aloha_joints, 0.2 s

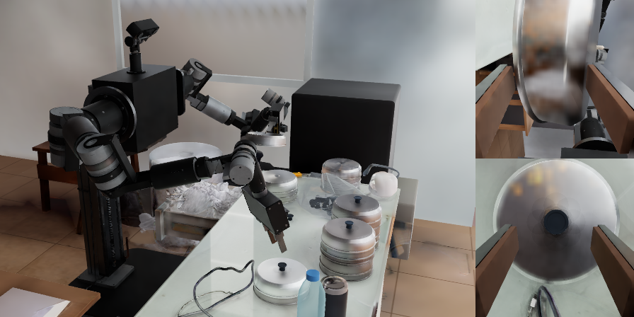R joints -7 49 27 -55 84 88 -33, 692 -509 148, 24 24 -94, 71 -71 -1, 44. L joints 39 60 114 104 71 67 -56, 466 161 220, 5 -99 -14, 1 -14 99, 42. Camera 1021 -1742 852, -32 88 -34, 94 34 0
[0.683, 1.039, 1.982, 1.812, 1.236, 1.174, -0.971, 0.57, -0.118, 0.861, 0.465, -0.964, 1.461, 1.543, -0.572, 0.59]

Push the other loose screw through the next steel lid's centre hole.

[0.679, 1.034, 1.995, 1.804, 1.253, 1.181, -0.968, 0.00, -0.118, 0.861, 0.465, -0.964, 1.461, 1.543, -0.572, 0.59]
